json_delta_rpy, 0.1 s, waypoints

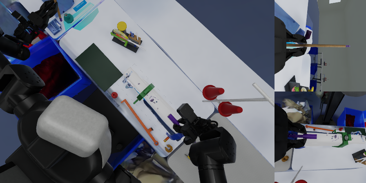R 332 -294 247, -17 20 -97, 98 -3 -18, 23. L 328 642 214, 99 13 -5, 13 -99 -1, 14. Camera 263 -78 1104, 5 5 -100, 71 -70 0

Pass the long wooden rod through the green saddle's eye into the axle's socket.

{"right": {"position": {"x": -0.4, "y": 0.1, "z": 0.7}, "rotation": {"roll": -0.1, "pitch": 0.1, "yaw": 0.0}, "grip": 0.00}, "left": {"position": {"x": -0.8, "y": 9.4, "z": 22.2}, "rotation": {"roll": 1.3, "pitch": -14.2, "yaw": -0.1}, "grip": 0.00}}
